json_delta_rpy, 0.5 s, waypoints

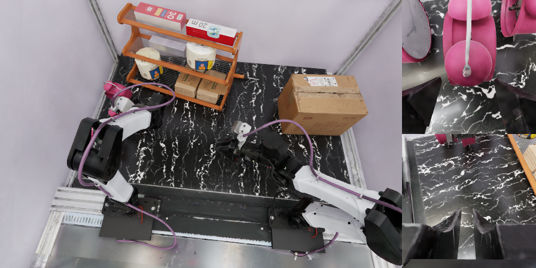R 204 -5 176, 36 91 -22, 93 -36 1, 16. L 330 348 75, 34 76 -55, 94 -32 15, 85. Camera -114 46 882, 45 2 -89, 7 -100 1

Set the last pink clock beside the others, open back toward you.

{"right": {"position": {"x": -1.0, "y": 0.3, "z": -0.9}, "rotation": {"roll": 0.0, "pitch": 0.1, "yaw": 0.3}}, "left": {"position": {"x": -27.1, "y": -69.7, "z": 57.1}, "rotation": {"roll": -1.9, "pitch": -1.0, "yaw": -0.7}}}
